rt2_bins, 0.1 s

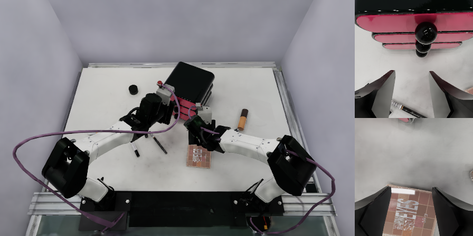R 268 -81 74, 65 7 -75, 7 -100 -3, 56. L 353 66 157, 76 -39 -52, -46 -89 -2, 50. Camera -163 1 959, 51 2 -86, 1 -100 -2

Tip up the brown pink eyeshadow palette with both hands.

0 128 128 128 128 128 128 95 121 125 124 120 140 129 136
